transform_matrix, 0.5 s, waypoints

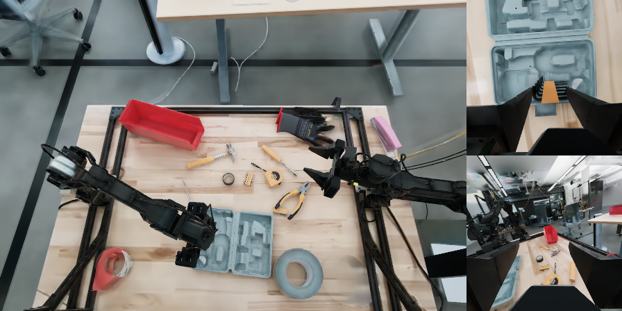R 65 -228 209, 32 95 5, 92 -30 -25, 80. L -139 100 51, -4 -30 -95, -99 14 0, 60. Camera -309 -19 1014, 43 2 -90, 1 -100 -2
right matrix: 0.218 0.922 0.320 0.065 -0.125 -0.299 0.946 -0.228 0.968 -0.246 0.050 0.209; gripper: 0.080
left matrix: -0.130 -0.991 -0.039 -0.139 -0.943 0.135 -0.304 0.100 0.306 -0.003 -0.952 0.051; gripper: 0.060

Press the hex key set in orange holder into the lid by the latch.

right matrix: 0.217 0.922 0.321 0.065 -0.126 -0.299 0.946 -0.228 0.968 -0.246 0.051 0.209
left matrix: -0.122 -0.992 -0.040 -0.146 -0.944 0.128 -0.303 0.104 0.306 0.000 -0.952 0.047; gripper: 0.046
